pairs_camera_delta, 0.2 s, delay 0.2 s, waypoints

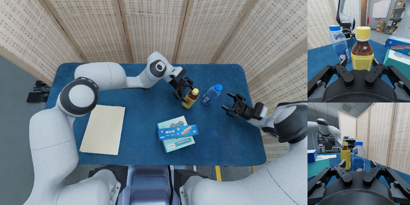R 422 -15 797, -84 -53 13, 55 -79 29, 85. L 220 -39 818, 71 68 18, -62 73 -29, 85. Camera 857, 1 -36 -93

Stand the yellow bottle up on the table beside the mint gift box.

R: position x=+0 y=+0 z=+0 rotation rx=+0.2 ry=+0.3 rz=-0.6 | L: position x=-50 y=-43 z=-27 rotation rx=-0.1 ry=+0.6 rz=+0.1 grip=-1
